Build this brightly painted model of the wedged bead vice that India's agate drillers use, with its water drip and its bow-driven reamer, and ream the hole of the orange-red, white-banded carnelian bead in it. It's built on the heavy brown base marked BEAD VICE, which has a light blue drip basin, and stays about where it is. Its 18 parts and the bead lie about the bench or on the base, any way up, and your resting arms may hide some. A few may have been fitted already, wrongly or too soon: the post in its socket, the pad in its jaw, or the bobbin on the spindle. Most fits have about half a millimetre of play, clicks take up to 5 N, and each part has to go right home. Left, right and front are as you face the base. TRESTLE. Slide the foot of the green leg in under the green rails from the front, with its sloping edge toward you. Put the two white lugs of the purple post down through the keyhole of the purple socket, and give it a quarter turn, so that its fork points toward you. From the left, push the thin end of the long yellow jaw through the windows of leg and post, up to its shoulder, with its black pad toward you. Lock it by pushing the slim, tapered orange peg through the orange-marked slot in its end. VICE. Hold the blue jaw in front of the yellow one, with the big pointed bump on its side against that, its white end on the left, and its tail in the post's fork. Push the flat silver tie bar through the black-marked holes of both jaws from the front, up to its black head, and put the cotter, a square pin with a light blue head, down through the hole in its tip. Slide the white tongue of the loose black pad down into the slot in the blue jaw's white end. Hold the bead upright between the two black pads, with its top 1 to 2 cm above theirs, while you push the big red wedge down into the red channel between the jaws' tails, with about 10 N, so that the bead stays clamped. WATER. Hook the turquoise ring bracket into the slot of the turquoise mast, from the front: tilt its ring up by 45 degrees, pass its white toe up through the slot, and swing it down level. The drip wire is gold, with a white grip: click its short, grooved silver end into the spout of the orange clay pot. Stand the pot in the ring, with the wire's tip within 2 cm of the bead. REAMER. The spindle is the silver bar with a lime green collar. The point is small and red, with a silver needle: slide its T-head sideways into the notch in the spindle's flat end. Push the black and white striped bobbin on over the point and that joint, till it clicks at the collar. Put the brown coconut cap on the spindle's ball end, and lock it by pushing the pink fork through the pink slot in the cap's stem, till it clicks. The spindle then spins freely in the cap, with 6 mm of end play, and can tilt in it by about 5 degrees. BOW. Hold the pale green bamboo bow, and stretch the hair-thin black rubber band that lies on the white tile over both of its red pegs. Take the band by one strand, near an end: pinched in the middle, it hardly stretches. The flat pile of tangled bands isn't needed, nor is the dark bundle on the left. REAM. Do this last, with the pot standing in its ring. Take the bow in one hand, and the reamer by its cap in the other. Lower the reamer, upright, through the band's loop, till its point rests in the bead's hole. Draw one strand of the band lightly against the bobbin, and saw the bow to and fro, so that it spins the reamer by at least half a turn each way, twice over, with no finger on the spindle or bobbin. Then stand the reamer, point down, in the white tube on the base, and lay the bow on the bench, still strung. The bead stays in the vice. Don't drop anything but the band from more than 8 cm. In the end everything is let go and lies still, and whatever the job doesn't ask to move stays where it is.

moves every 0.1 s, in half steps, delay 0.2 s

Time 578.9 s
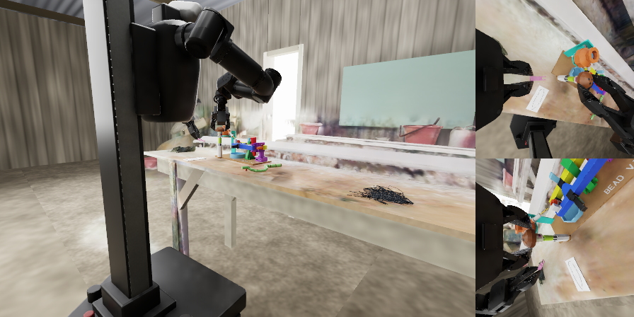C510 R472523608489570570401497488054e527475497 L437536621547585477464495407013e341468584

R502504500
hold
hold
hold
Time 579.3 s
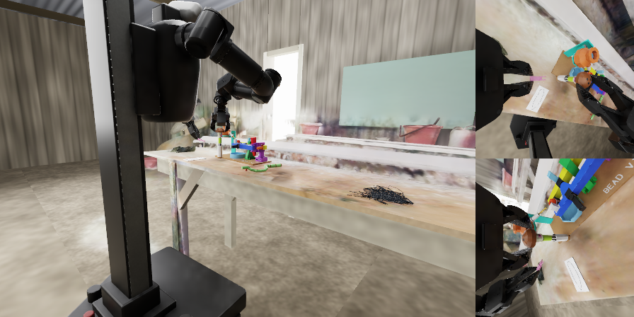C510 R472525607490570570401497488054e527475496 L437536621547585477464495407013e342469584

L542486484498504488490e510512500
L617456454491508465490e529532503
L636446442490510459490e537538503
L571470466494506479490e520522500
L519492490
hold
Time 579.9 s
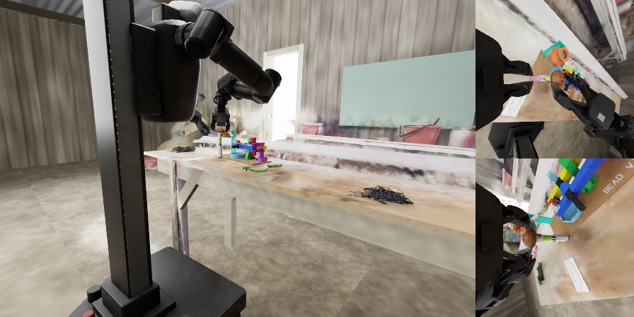C510 R472525607490570570401497489054e527475496 L455529614561574471459498409013e346473584

L501502496
L501504496
L501504496
L502504498
L500502500
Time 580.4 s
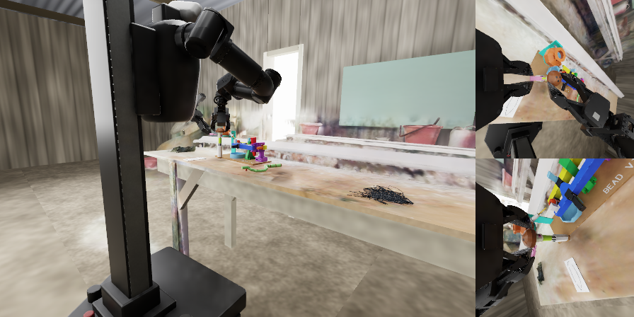C510 R473525607490570570401497489054e527475496 L457528613562573471459499409013e346473584

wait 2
L504502497
L507504497502502498490
L511502496
L509502496
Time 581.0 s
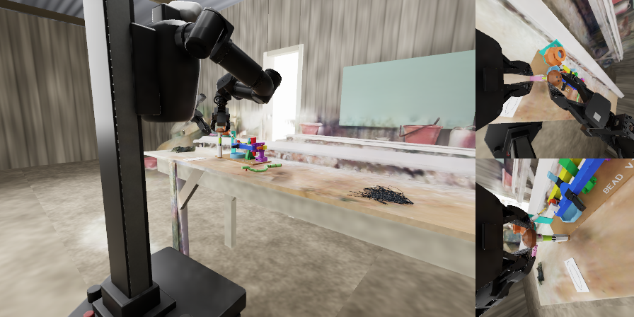C510 R473525607490570570401497489054e527475496 L457528613562573471459498409013e347474584

L509500496
L509498496
L511498496
L511500496
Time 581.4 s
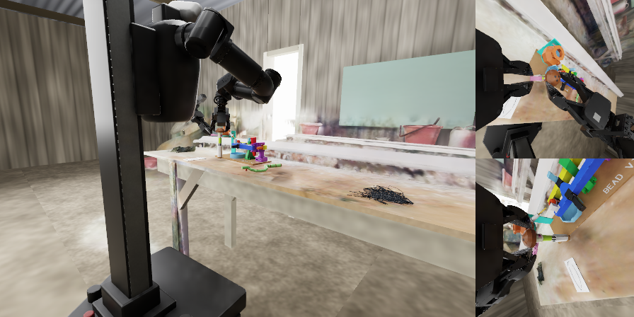C510 R473525607490570570401497489054e527475496 L459529612563572470458499409013e348475584

L507500497
L504498497
hold
hold
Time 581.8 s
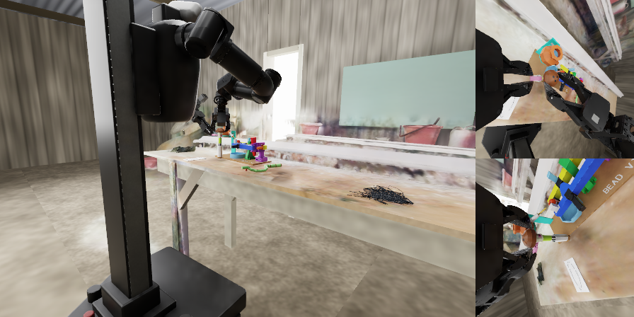C510 R473525607490570570401497489054e527475496 L460529612563572471458499409013e349475584

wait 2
L513500493
L522502490
L517500491
L513500492
L515500493
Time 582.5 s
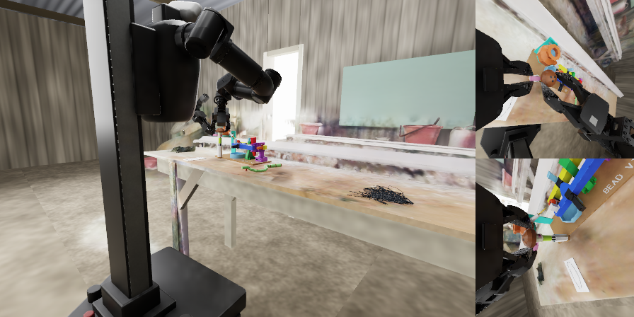C510 R473525607490570570401497489054e527475496 L463529611563572471458499409013e350476585

L517500491
L509500494
L511500492
R496500499 L513500492
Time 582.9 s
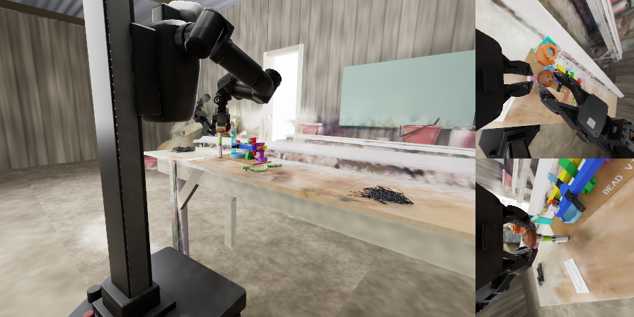C510 R473525608490570570401497489054e527475496 L465529610563572471459499409013e352477585

R494500499 L516500489
R494498499 L518498486
R494498499 L520498486
R494498499 L518496486
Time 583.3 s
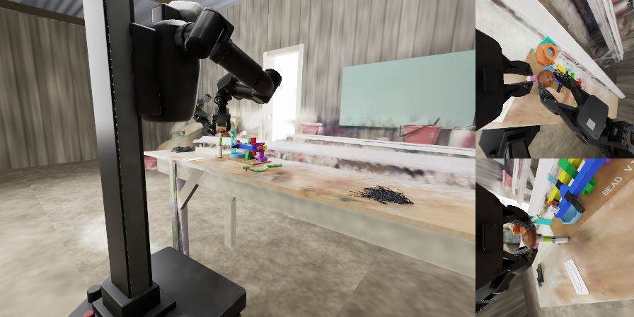C510 R474525608491570570401498489054e527475496 L466529610562573471459499409013e353478585

R494498499 L518496486
R494498499 L518494486
R494498499 L516494487
R494498499 L516494487
R494498499 L516494487
R494498499 L516494487
R494498499 L516494487
R494498499 L516494487
R494498499 L518494486
R494498499 L516494487
R494498499 L516494487
R494498499 L516494487
R494498499 L512496490
R494498499 L509496492
R494498499 L505498495
R494498499 L504498497
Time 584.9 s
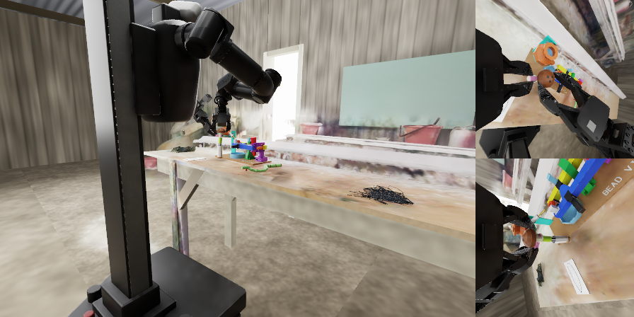C510 R474525608491570570401498489054e527475496 L466530610562573471459499409013e354478585

R494498499 L506498497
R496498499 L506498497
R496498499 L506498497
R496498499 L506498497
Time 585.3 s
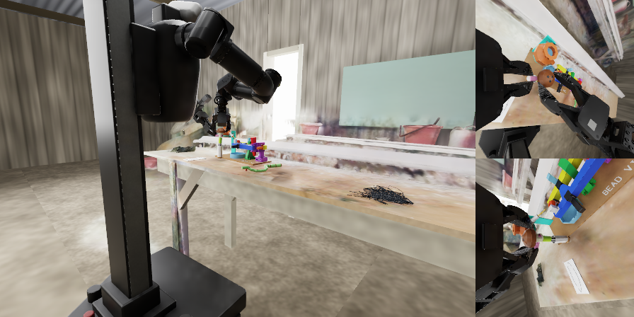C510 R474525607491570570401497489054e527475496 L466530610562573471459499409013e353478585

R496498501 L506498497
R496498501 L506498497
R496498499 L506498497
R496498499 L506498497
R496498501 L506498497
R496498501 L506498497
R496498501 L506498497
R496498501 L506498497
R496498501 L506498497
R496498501 L506498497500500498518
R496498501 L506498497500500498518
R498500500 L506496497500500498515
R516506501 L502498502500500500506
R518506501
R512506500
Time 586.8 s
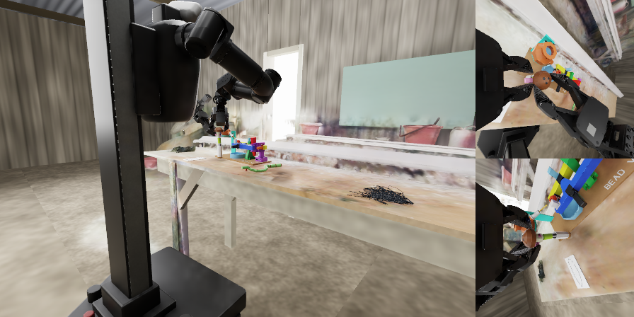C510 R471524607488570570401495488054e527475496 L466529609563572470458499409029e353478585

R508504499
hold
hold
hold
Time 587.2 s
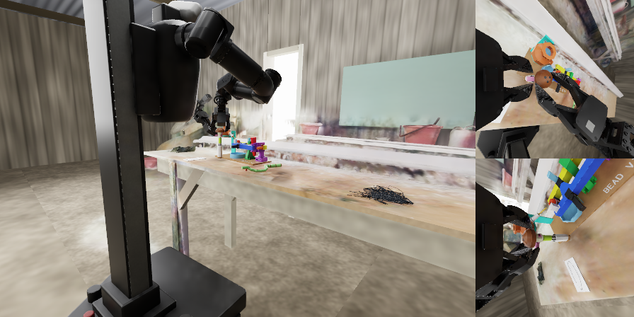C510 R473525607490570570401497489054e527475496 L467529609563572470458499409030e354478585

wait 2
R500500500500500500516
R500500500500500500516
R500500500500500500514
R500500500500500500506
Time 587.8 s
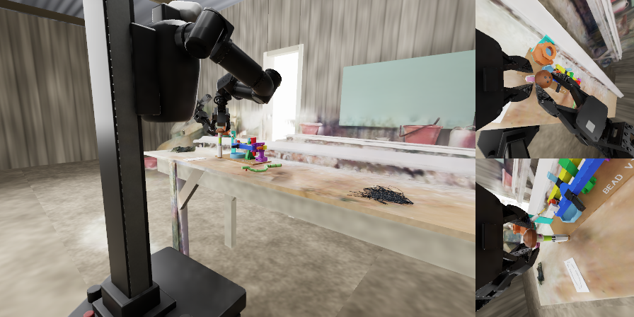C510 R473525607490570570401497489059e527475496 L467529609562572470458499409030e354478585

hold
hold
hold
hold
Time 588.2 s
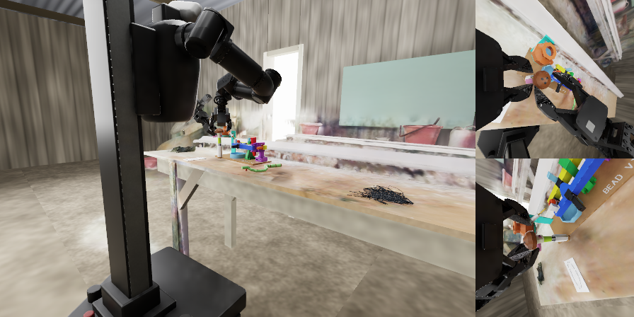C510 R473525607490570570401497489069e527475496 L467529609562572470458499409030e354478585

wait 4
R499492504501502506500e502500498
R499468516500508522500e506496497
R502432532500514543500e510490498
R516392552503522560500e514484497
R530354564507526570500e517480495
R549330568512526575500e517478495
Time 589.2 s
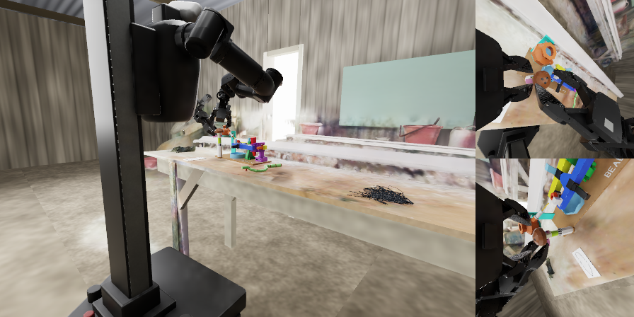C510 R471516611478567571404474495069e528474496 L467529609562572470458499409030e354478585

R565316565516526574500e517480493
R577328553514524566500e515482493
R570356538514520552500e511484496
R551408523510514531500e507490497
